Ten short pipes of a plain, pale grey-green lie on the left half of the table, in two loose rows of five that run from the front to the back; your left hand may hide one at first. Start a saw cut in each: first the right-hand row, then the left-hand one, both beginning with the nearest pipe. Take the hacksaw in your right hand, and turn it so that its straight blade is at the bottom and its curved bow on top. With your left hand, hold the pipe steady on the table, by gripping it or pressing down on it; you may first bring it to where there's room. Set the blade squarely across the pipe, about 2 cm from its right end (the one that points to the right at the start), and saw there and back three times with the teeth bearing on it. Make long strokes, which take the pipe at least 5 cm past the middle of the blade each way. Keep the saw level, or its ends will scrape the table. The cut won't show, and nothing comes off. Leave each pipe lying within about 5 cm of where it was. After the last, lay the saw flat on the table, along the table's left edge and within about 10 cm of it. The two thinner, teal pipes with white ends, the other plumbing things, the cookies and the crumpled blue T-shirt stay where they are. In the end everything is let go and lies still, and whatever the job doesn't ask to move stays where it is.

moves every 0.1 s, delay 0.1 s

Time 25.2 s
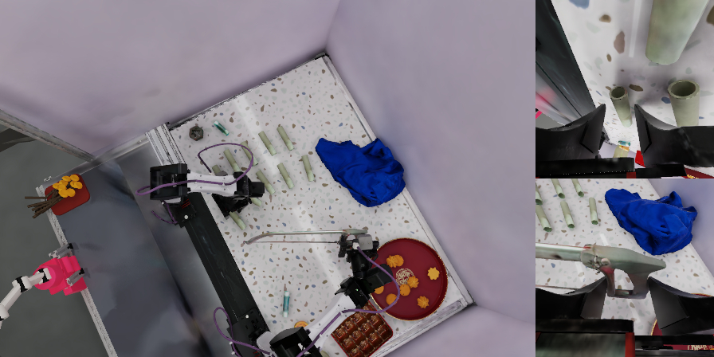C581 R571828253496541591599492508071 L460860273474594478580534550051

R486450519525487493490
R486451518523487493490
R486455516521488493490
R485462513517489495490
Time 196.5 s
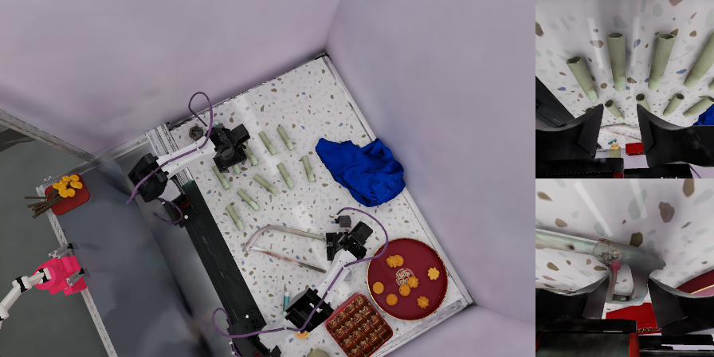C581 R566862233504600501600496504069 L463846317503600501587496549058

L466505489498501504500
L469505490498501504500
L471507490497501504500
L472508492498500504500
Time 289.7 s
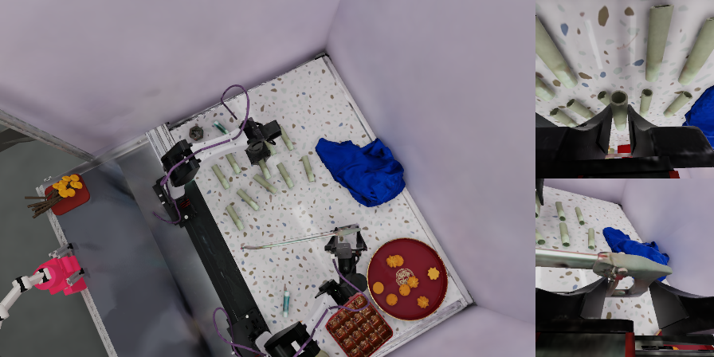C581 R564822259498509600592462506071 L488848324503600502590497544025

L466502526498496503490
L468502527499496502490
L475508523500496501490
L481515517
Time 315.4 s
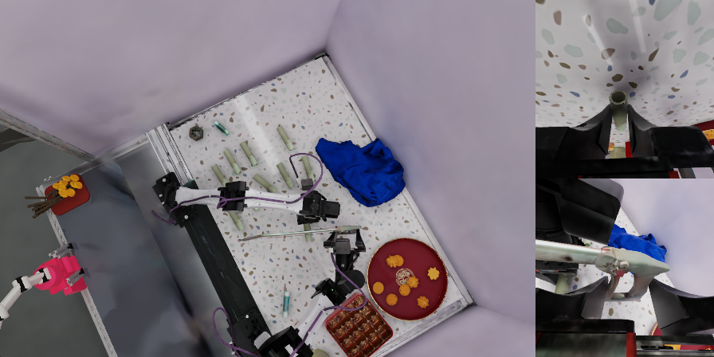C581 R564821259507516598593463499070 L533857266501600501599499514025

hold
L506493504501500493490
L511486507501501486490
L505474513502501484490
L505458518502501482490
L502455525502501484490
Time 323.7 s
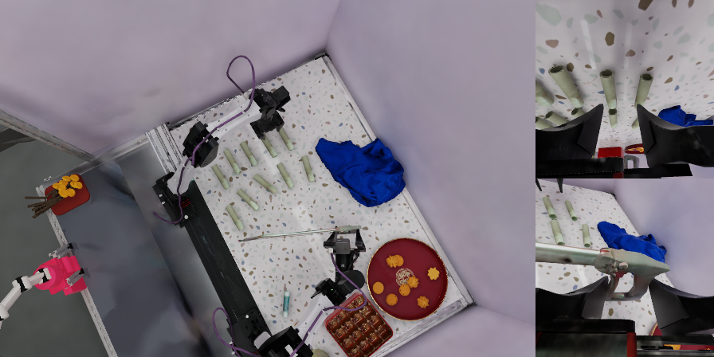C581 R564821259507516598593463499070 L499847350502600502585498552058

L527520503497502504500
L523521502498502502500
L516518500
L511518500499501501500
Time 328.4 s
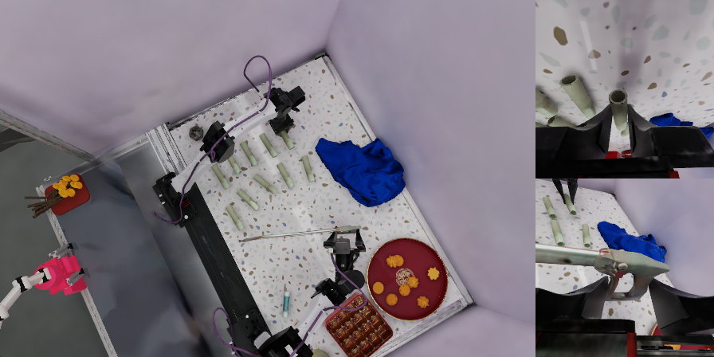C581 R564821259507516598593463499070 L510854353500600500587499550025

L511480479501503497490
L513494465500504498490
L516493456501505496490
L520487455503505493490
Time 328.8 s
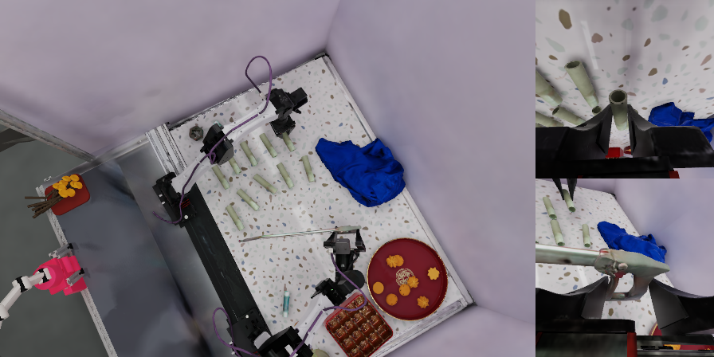C581 R564821259507516598593463499070 L511850347500600500588501547025

L521484457504504492490
L521486460503503492490
L518491460502503493490
L516495459502503494490
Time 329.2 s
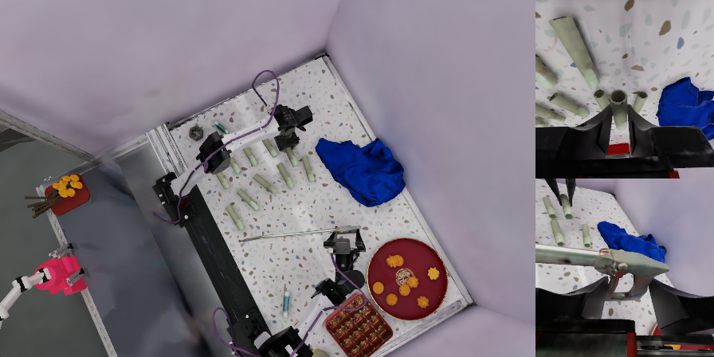C581 R564821259507516598593463499070 L515847333503600501592496540025

L515495458502503494490
L517492458502503493490
L518491458502503493490
L517491458502503493490
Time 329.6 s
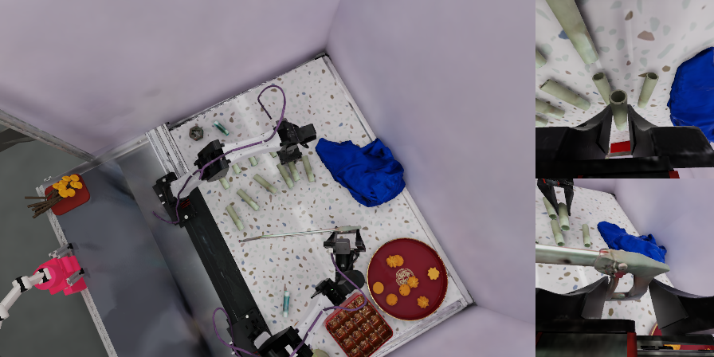C581 R564821259507516598593463499070 L518847319505600501594495534025

L516493458502503494490
L515494458502503495490
L515494458502503495490
L514494458502502494490
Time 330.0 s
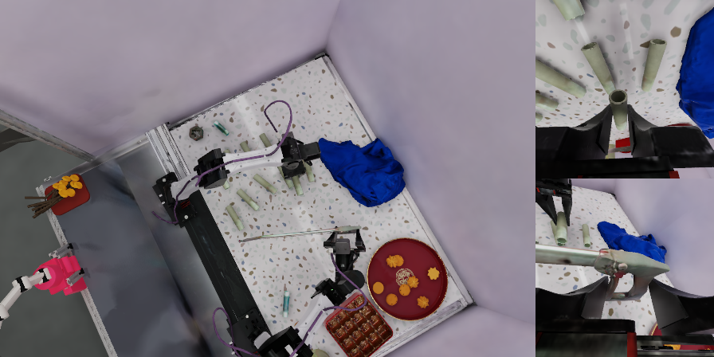C581 R564821259507516598593463499070 L521846306509600501596491528025

L513493458502502494490
L513493459502502494490
L514492460502502494490
L515493461503502494490
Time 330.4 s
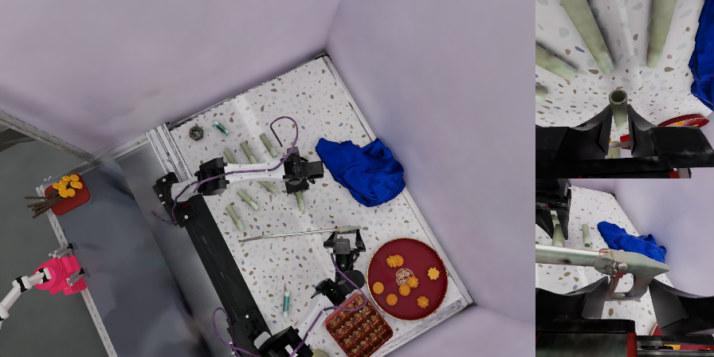C581 R564821259507516598593463499070 L524845292511599501597489522025

L516493461503502494490
L516497461503503495490
L516501461503503495490
L515514467502501501490
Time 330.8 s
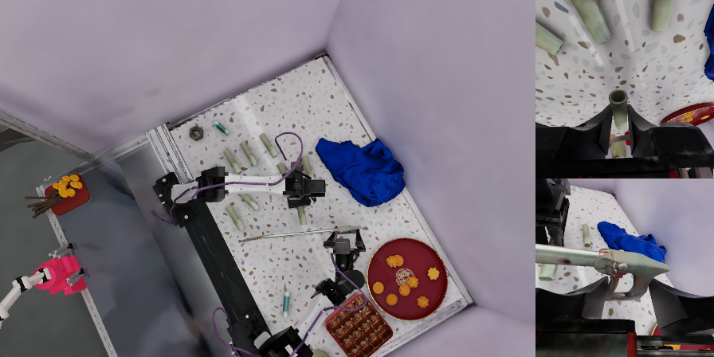C581 R564821259507516598593463499070 L526843279514599501598486516025

L512528472501499508490
R500500502504498497490 L514538480501498510490
R501499503508497495490 L509545485501498511490
R500507503510497495490 L503542486500498510490
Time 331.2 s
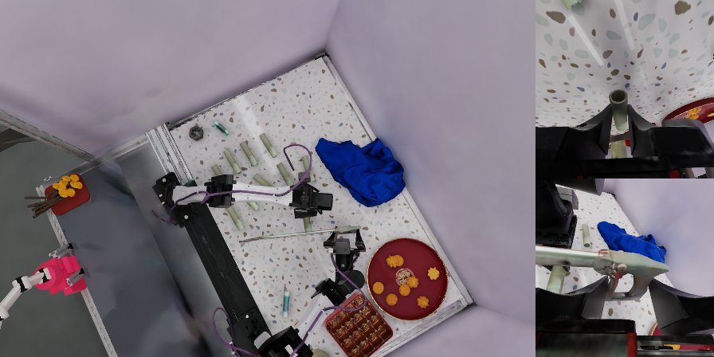C581 R564820259507515599592462499070 L532848271512599501598488513025

R499518502510496497490 L502534487499499508490
R501530500507497500490 L502528489499499506490
R502532499505498502490 L501524492499499505490
R504522498504500501490 L499521493500499504490
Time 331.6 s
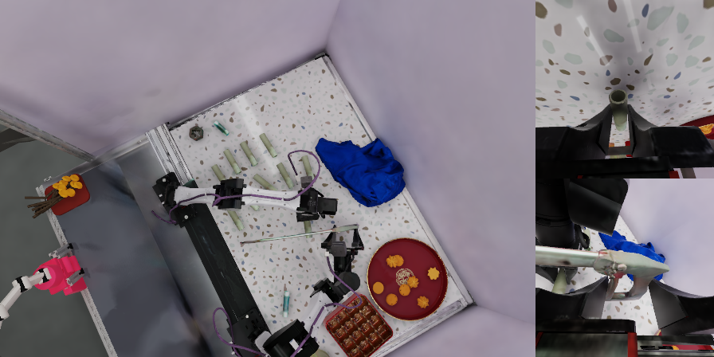C581 R562824260503507600591458500070 L533857269506600501599494513025

R504515498504500500490 L499518493500499504490
R504513497503501500490 L500516493500499503490
R504517497502501502490 L500517493500499503490
R504520496501501503490 L499516493500499503490
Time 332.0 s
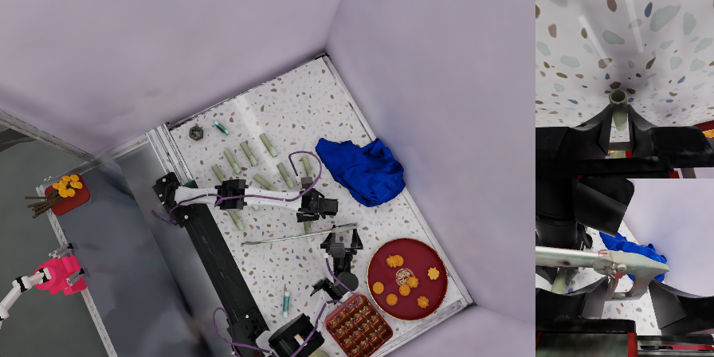C581 R562826261501503600590456500070 L533859268504600501599496513025

R504522496499502505490 L499514494500499503490
R504523495499502505490 L500513494
R505522495498502505490 L500512494
R505523495498502505490 L499512494
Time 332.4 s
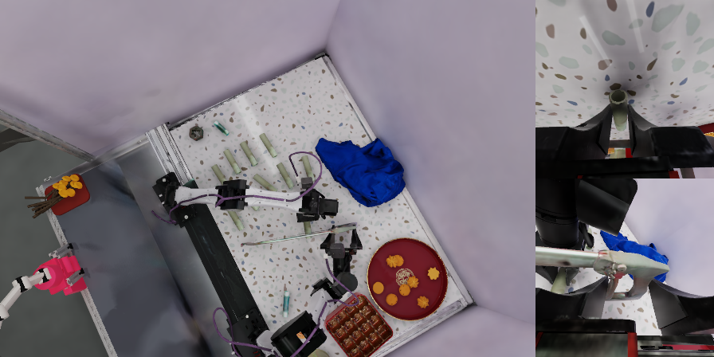C581 R562828261500502600590457501070 L533860268504600501599496513025

R505522495498503505490 L498512494
R504519496498503505490 L498511495
R504517496499503504490 L499507496
R504517497499503504490 L500504498
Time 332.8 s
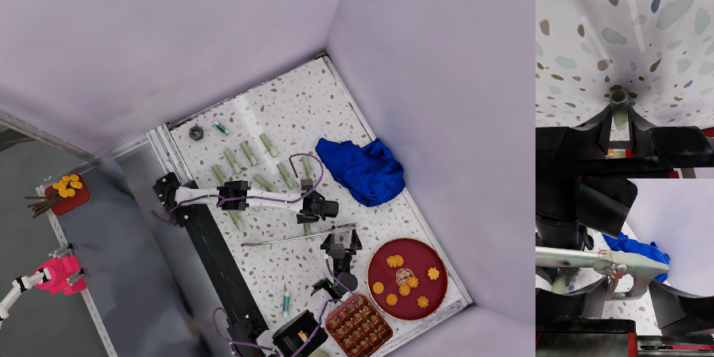C581 R562829260500503600590457501070 L533862267502600501599498514025

R504517496499503504490 L499504499
R504517496498503505490 L499504499
R504516496498503504490 L499504499
R504510497498502503490 L499504499
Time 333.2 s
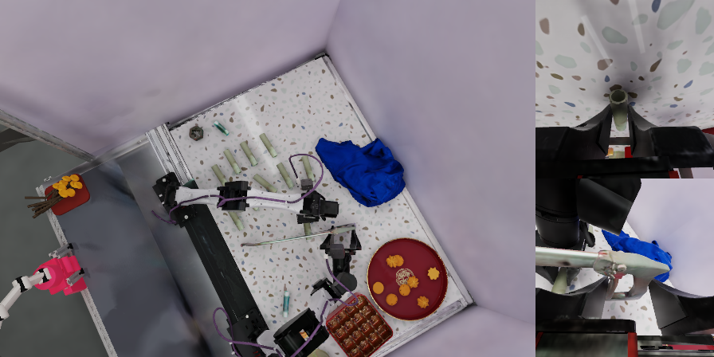C581 R562832260500503600591459501070 L533862267502600501599498514025

R504503499 L499504499
R503499500 L499504499
R502499500 L499504499
L499503499
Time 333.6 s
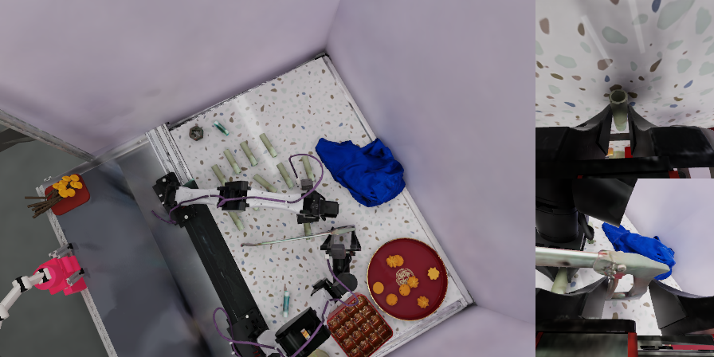C581 R563834259501504600592461500070 L533862267502600501599498514025

L499503499
L499503499
L499503499
L499503499
L498503499
R502502500 L498503499
R504504499501500501490 L498503500
R504508498 L498503499
R503512499500500501490 L498503499
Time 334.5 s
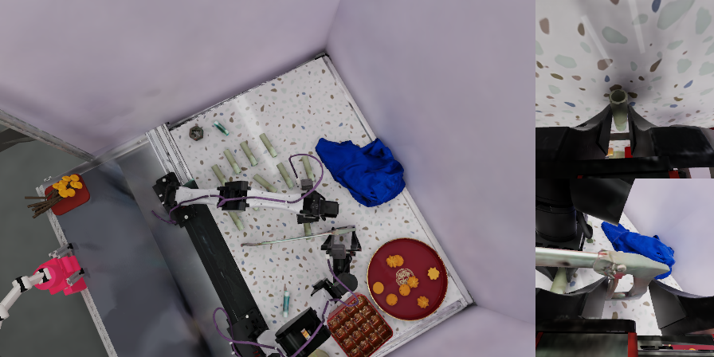C581 R564835259502505600592462500070 L533862267502600501599498514025

R501512500499500500490 L498503499
R499511500 L498503499
R508509501499500497490 L498503500
R516506501500501495490 L498503499
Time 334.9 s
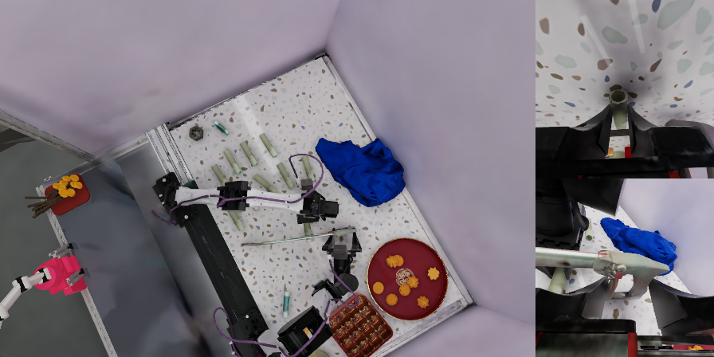C581 R564837258503505600593464499070 L533862267502600501599498514025

R531506503499501495490 L498503499
R543506503499501494490 L498503499
R545507503498501495490 L498503500
R545507502498500495490 L498503500
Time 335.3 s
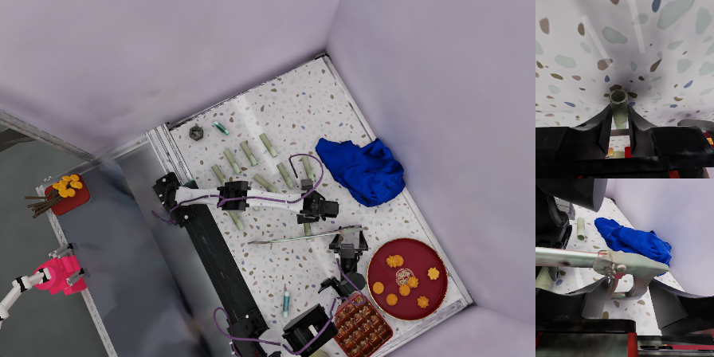C581 R573837260504503600593463498069 L533862267502600501599498515025

R542507504498499495490 L498503499
R540507506498498494490 L498503499
R542505505498499493490 L498503499
R544504504499499492490 L498503499
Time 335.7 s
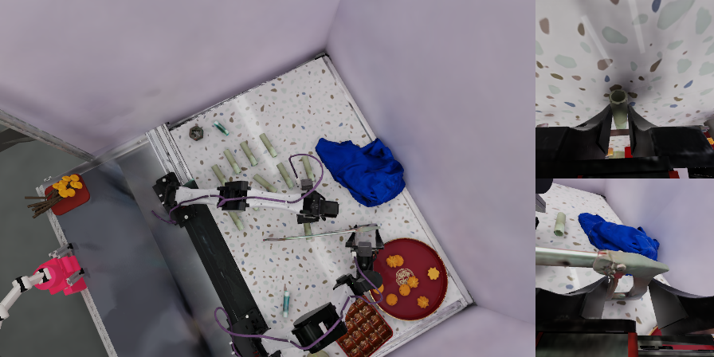C581 R586837261504503600593463497069 L533862267502600501599498515025

R541503503499500492490 L498503500
R533504503499499493490 L498503499
R524504504499498494490 L498503499
R501506507499495496490 L498503500
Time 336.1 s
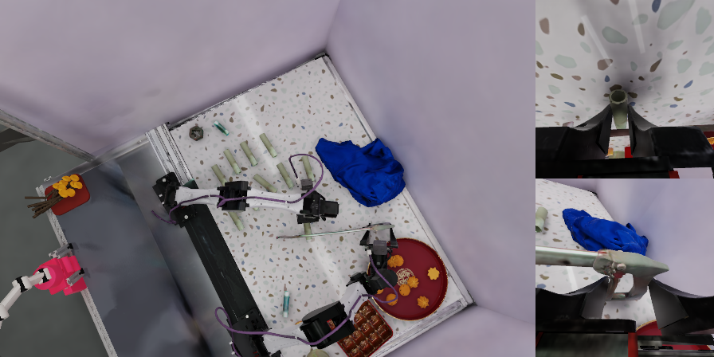C581 R598837262506503600593463496069 L533862267502600501599498515025

R483508509499493498490 L498503500
R465507505499495497490 L498503499
R452506501500496497490 L498503499
R450501500500496495490 L498503500
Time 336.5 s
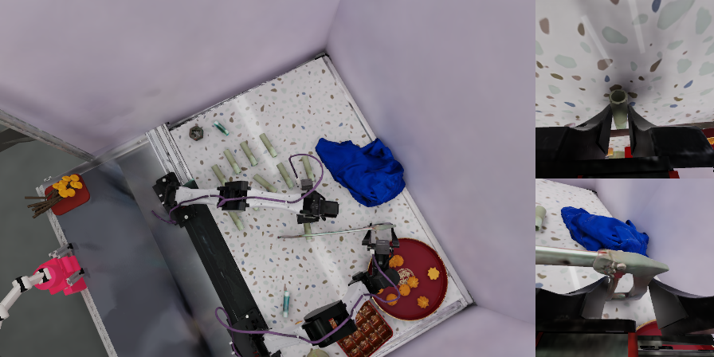C581 R598840262506504600594467496069 L533862267502600501599498515025

R445496503500495493490 L498503499
R444496504500495493490 L498503499
R446497501500496493490 L498503500
R445498501500495493490 L498503499
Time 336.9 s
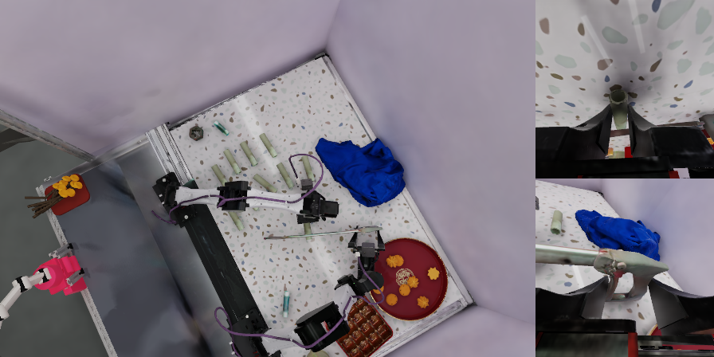C581 R585840259507505600595469495069 L533862267502600501599498515025

R444498501500495493490 L498503499
R446499500499495493490 L498503500
R452501501499495493490 L498503500
R460502501498495493490 L498503499
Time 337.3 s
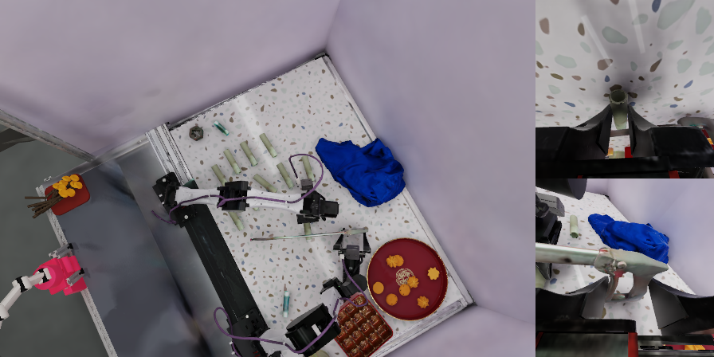C581 R573839258507504600595468494069 L533862267502600501599498514025

R483502501499497492490 L498503499
R500502500498499491490 L498503499
R517503503498498493490 L498503499
R531504505498497493490 L498503500
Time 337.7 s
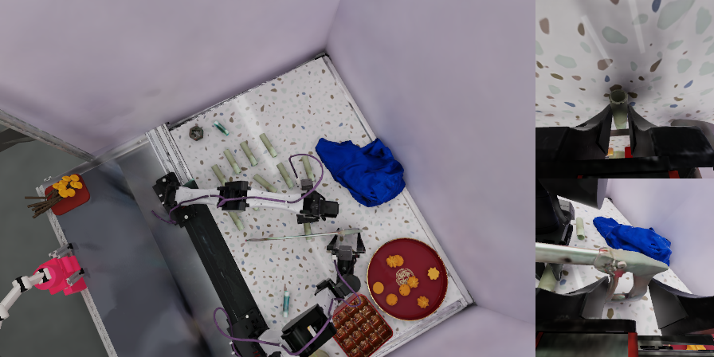C581 R569838258507503600594465495069 L533862267502600501599498514025

R536504506498497493490 L498503499
R543506503498499495490 L498503499
R542507502498500495490 L498503500
R540507505498499495490 L498503500
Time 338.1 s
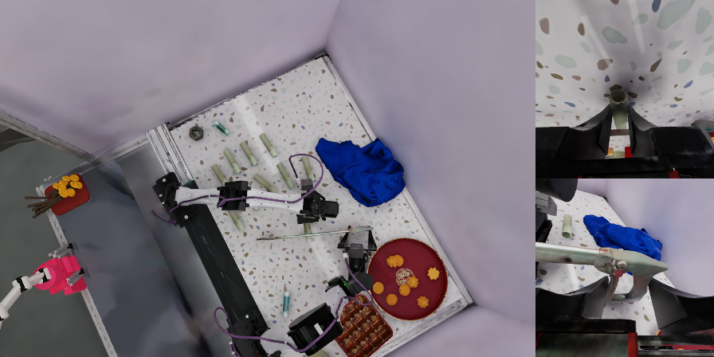C581 R580837260506503600593463495069 L533862267502600501599498514025

R541505506498499494490 L498503500
R543503505499499493490 L498503499
R540503503499499492490 L498503499
R533503503499499493490 L498503500
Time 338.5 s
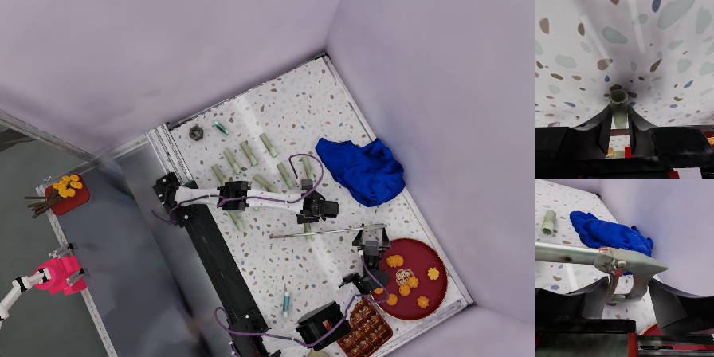C581 R593837262506502600593462496069 L533862267502600501599498514025

R524504504499498494490 L498503500
R501506508499495497490 L498503499
R482508510499493499490 L498503500
R464506506499495498490 L498503500
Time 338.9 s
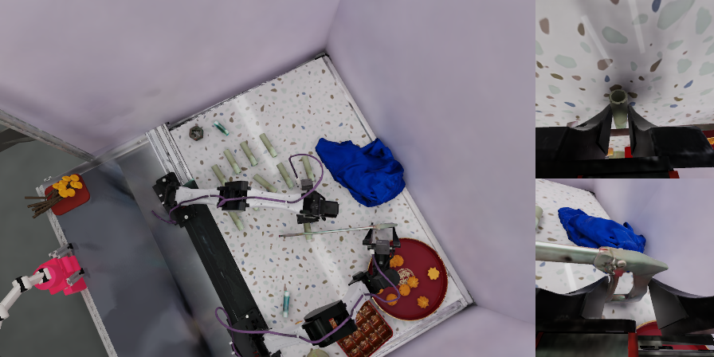C581 R600838263506502600593463495069 L533862267502600501599498514025

R452505501499496497490 L498503499
R450501501500496495490 L498503499
R445496504500495493490 L498503500
R444496504500495493490 L498503500
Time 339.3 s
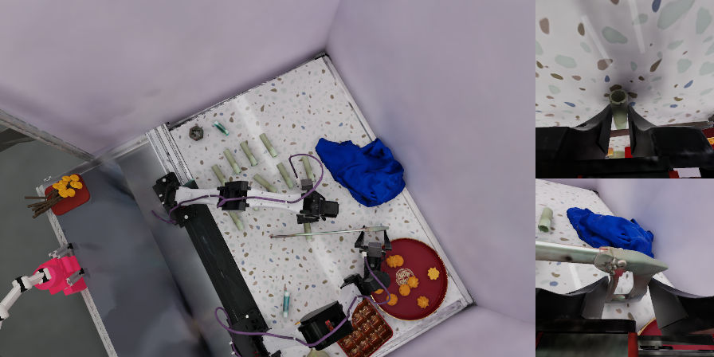C581 R591840260507504600594468494069 L533862267502600501599498514025

R447497501500496494490 L498503499
R444498500499495494490 L498503499
R444498500499495494490 L498503500
R446499500499495493490 L498503500
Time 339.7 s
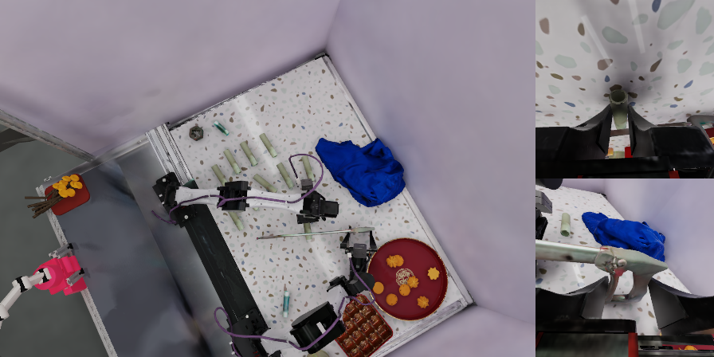C581 R579840259508504600595469494069 L533862267502600501599498514025

R453500501499495493490 L498503500
R462501501499495493490 L498503499
R483501500499497492490 L498503499
R499501500499499491490 L498503500
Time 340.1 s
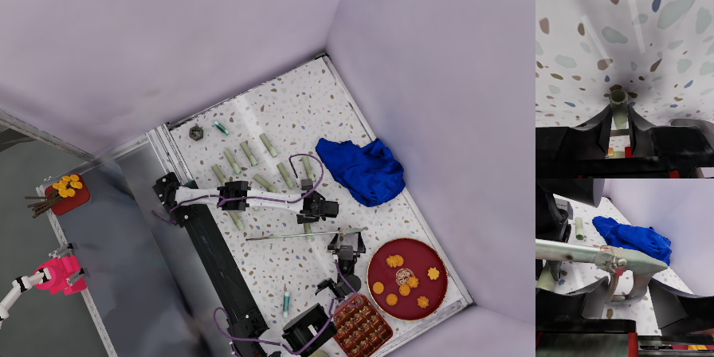C581 R569838258508503600594466494069 L533862267502600501599498514025

R516503503498498492490 L498503500
R530503505498497493490 L498503500
R536504507498497493490 L498503500
R543505504498499494490 L498503500
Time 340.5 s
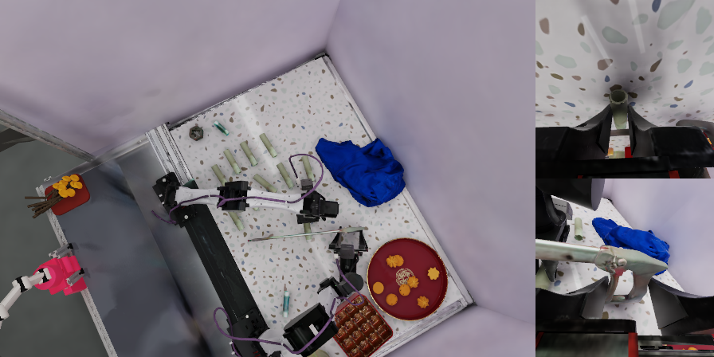C581 R573837260505502600593463496069 L533862267502600501599498514025

R542507503498500496490 L498503500
R539506505498499495490 L498503499
R541505506498499494490 L498503500
R543503505499499493490 L498503500
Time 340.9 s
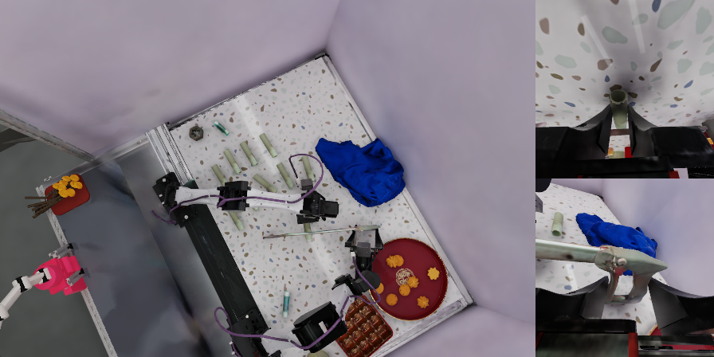C581 R586837261506502600592462495069 L533862267502600501599498514025

R541502503499499493490 L498503499
R533503503499499494490 L498503499
R524504504499498494490 L498503500
R501506508499495497490 L498503500
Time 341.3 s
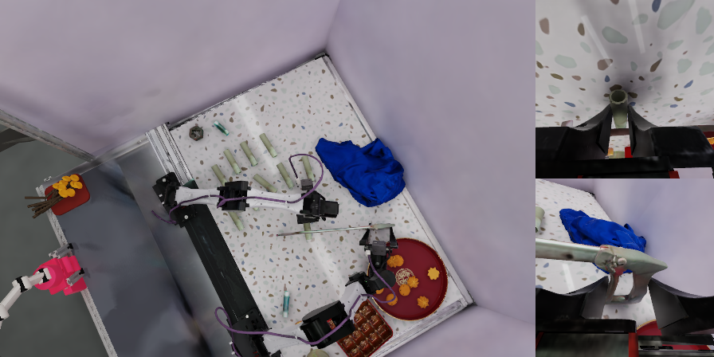C581 R598837262507502600592462494069 L533862267502600501599498514025

R481508511499493499490 L498503499
R464506506499495498490 L498503499
R451505501499496497490 L498503500
R449500501500496495490 L498503500
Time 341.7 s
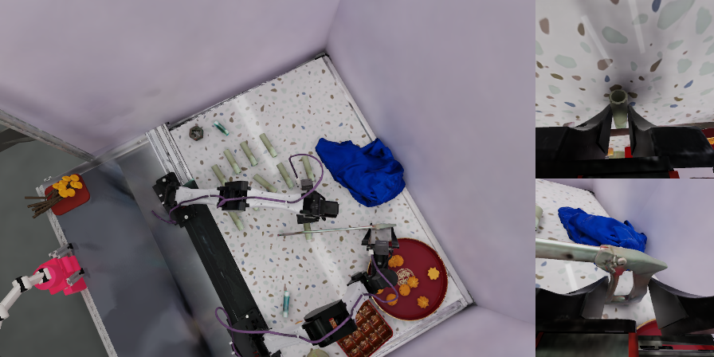C581 R598840261508503600594466493069 L533862267502600501599498514025

R444496504500494494490 L498503499
R444497504500495494490 L498503499
R447497500500496494490 L498503499
R445498500499496494490 L498503500
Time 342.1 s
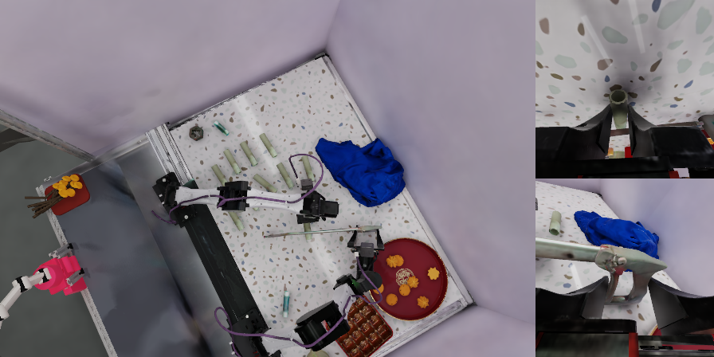C581 R585840260508503600594468493069 L533862267502600501599498514025

R444499501499495494490 L498503500
R446499500499495494490 L498503500
R453500501499495493490 L498503500
R461501501499495493490 L498503499
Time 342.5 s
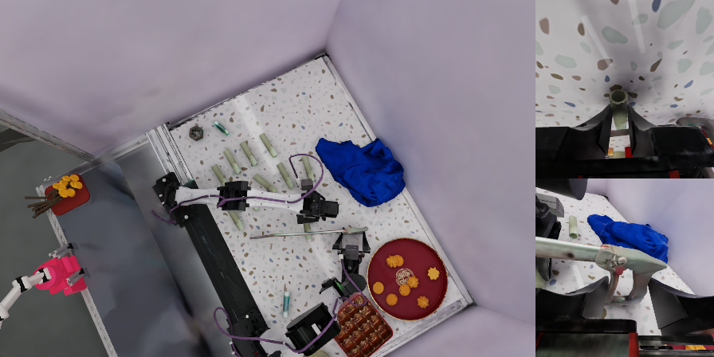C581 R572839258509503600594468493069 L533862267502600501599498514025

R473501500498496495490 L498500500
R481502500497497497490 L498498500
R483490501496496500490 L498493500
R484479501495496502490 L500488499
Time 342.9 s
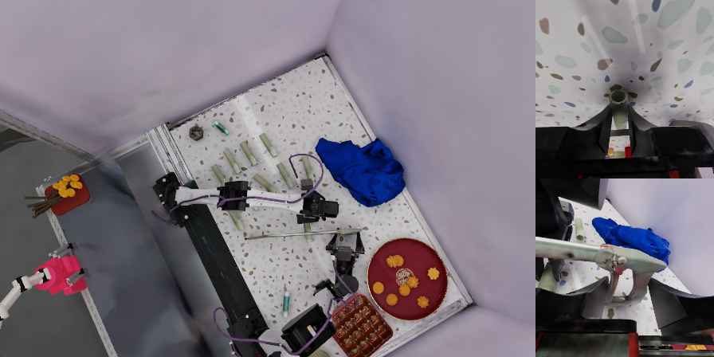C581 R568838257509502600593465492069 L533862267502600501599498514025

R484478502496496502490 L500488499
R486469503499496498490 L499486500
R489468504502496495490 L499485501
R491470505502496495490 L499484501
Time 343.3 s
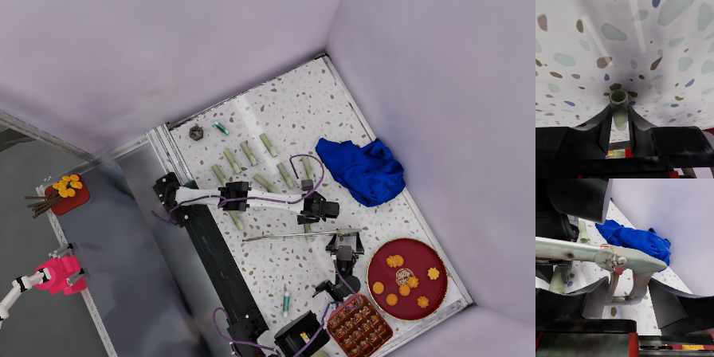C581 R567833257508506599595468494069 L533862267501600501599499514025

R492469505503496494490 L499483502
R493467506503496493490 L500482502
R494466507504496492490 L500481503
R494466507504496492490 L501481504
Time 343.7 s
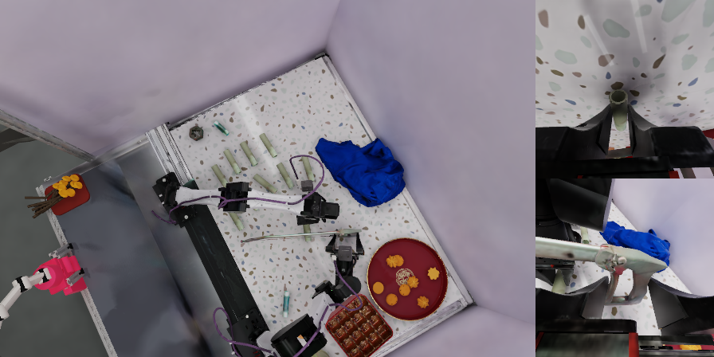C581 R566831256508507599595469494069 L532862266500600501599500514025

R494467507504496492490 L501480505
R494468507504496493490 L502480505
R494467507504496492490 L503479506
R494468507504496492490 L503479506500499497490
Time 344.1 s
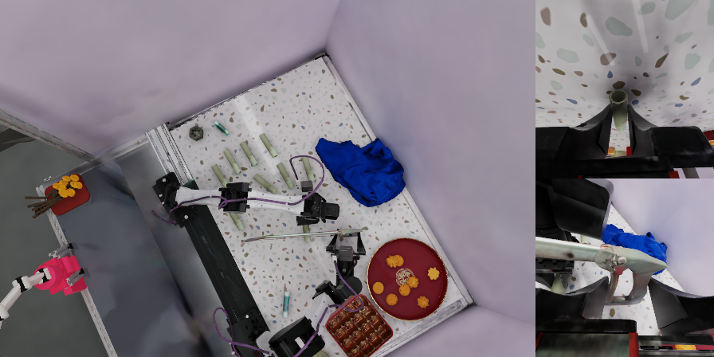C581 R567828257508506599594467494069 L532862265499600501599501513025

R493471506504496493490 L503479506500499497490
R493474506504496493490 L503479506500499497490
R493476506504496493490 L503479506500499497490
R493476506504496493490 L504480506500499496490
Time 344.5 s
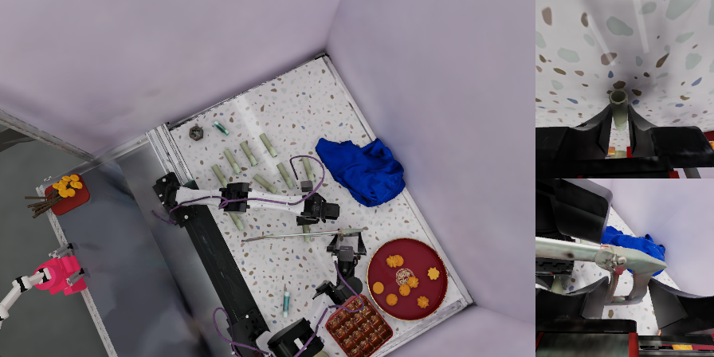C581 R567826257508506599594467494069 L532861265498600500599501513025

R493476506504496493490 L504483505500499496490
R493477506504497494490 L503486505500499497490
R494482505503497495490 L502486504
R497490503502498497490 L502487503
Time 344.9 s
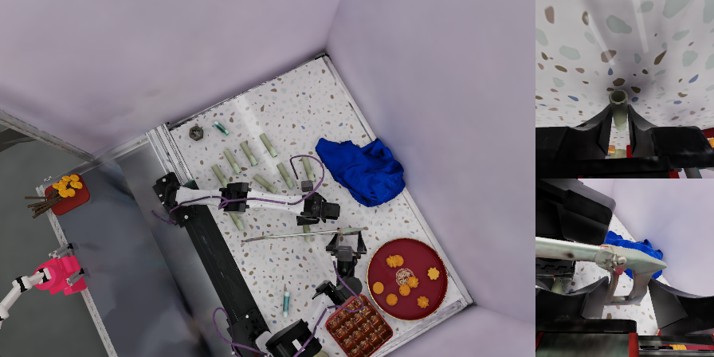C581 R565821258506503600593463495069 L532860265499600500599501513025

L503488503
R502504499 L502492502
R502504499 L501499502
R503504499 L499504501
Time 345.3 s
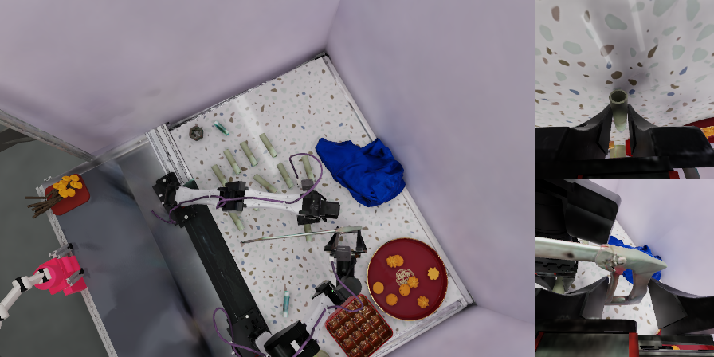C581 R564819259504502600592461497069 L533855266502600500599498514025

R503504499 L499506500
R502504499 L499506499
R502505499 L499506499
R501505500 L499506500
